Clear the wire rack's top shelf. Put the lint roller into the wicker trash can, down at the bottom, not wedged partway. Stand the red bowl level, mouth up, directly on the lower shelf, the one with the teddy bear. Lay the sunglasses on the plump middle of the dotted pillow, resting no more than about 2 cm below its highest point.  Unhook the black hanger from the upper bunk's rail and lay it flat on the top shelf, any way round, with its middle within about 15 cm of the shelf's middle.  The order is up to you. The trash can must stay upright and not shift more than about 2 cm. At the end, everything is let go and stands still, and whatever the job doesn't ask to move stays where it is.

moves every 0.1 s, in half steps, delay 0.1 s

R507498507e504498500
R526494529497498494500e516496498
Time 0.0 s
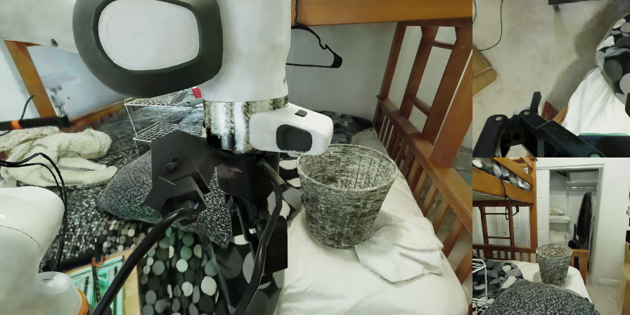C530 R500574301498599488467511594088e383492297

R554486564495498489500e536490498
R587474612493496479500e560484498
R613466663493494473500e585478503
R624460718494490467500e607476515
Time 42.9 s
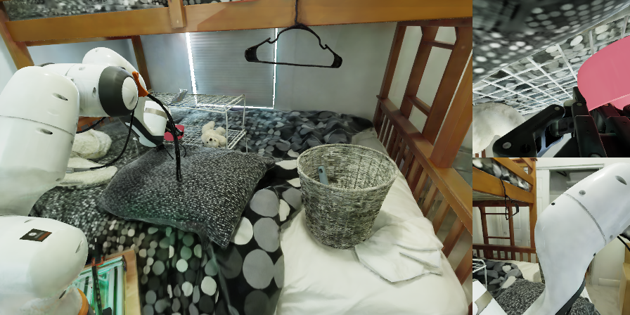C530 R424615520537563568426476562008e416527374

R499510504
R498510502
R498508498
R498506498
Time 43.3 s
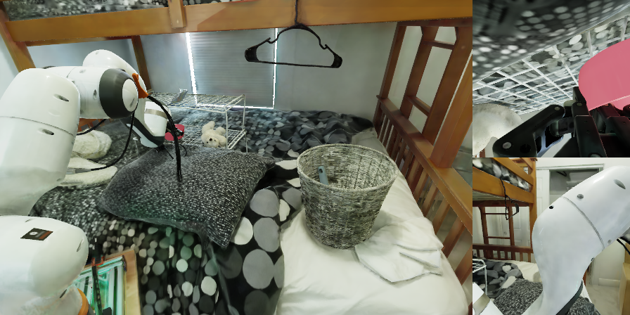C530 R424616522537562569425476562008e416528375

R498506496
R500506496
R500506496498498500528
R500506496498498500528
R498506496498498500527
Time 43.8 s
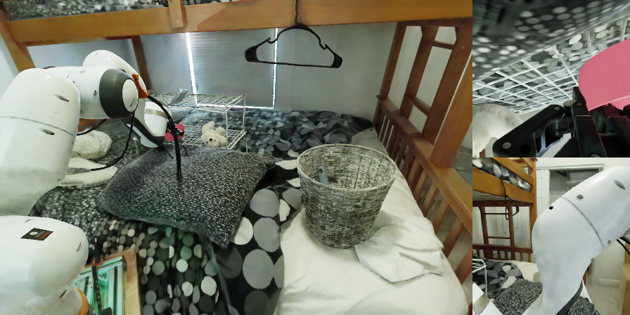C530 R424616522537562569426476562013e416528375

R498498498500498500518
R498488500500498500509
R500484500
R502484500
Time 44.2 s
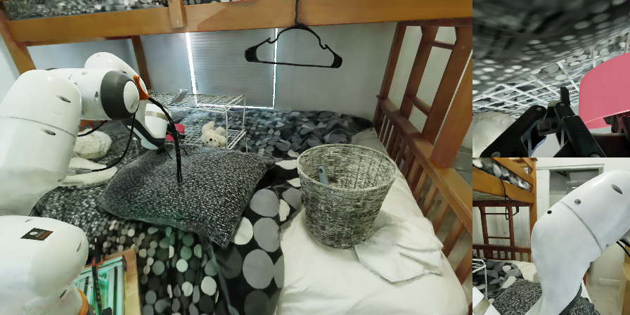C530 R424618521537563568425476562036e416529376

R502488498
R502490498
R501494496
R501498496
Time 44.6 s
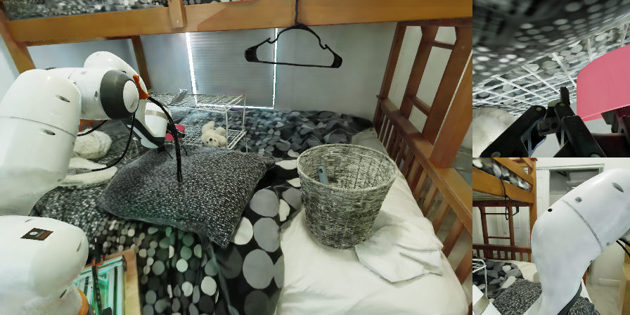C530 R423617522537562569425476562036e416529376

R501500494
R487472459
R470444425
R476434402494502503500
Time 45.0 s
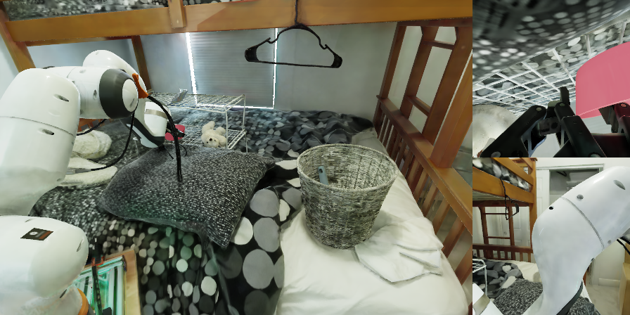C530 R423615521536562569424477561036e415526374

R486432387493504505500
R499442381489504507500
R504464401489504507500
R521456395483498508500
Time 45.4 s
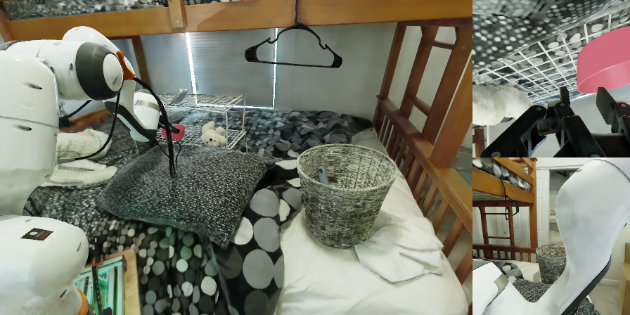C530 R421605509536565567425477562036e415514365

R532444387477492507500
R542422402472482505500
R535428425478480501500
R533422441478476499500
